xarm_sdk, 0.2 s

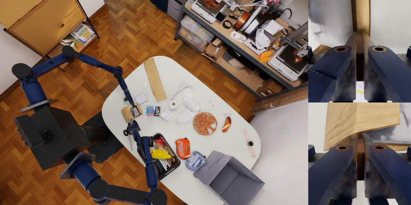R 333 -134 54, 9 57 -82, 99 -17 -2, 0. L 422 -37 19, -14 -63 -76, 17 74 -65, 0. Camera 413 -342 1341, 13 16 -98, 79 -61 0
right.set_servo_cartesian([332.5, -133.8, 54.2, -178.9, -35.3, 79.6])
right.set_gripper_position(0)
left.set_servo_cartesian([422.4, -37.0, 18.6, -139.8, 0.3, 167.2])
left.set_gripper_position(0)

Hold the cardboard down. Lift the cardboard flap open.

right.set_servo_cartesian([305.9, -128.3, 64.9, -179.5, -35.3, 80.3])
left.set_servo_cartesian([422.5, -36.9, 18.6, -139.8, 0.4, 167.2])
